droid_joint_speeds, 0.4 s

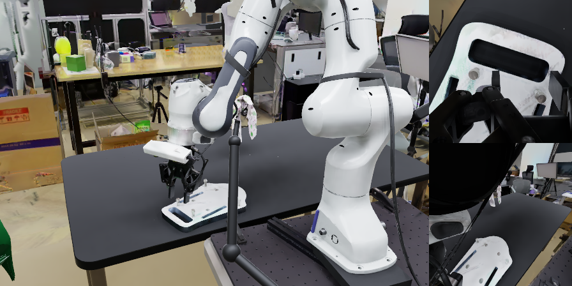R joints -6 24 49 -146 -27 160 114, 272 365 71, -11 11 -99, 75 66 -1, 46. Camera -706 570 676, 87 -28 -40, -31 -95 0

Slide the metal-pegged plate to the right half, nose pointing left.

[-0.10, -0.08, 0.07, -0.19, 0.03, 0.12, -0.06, 0.45]
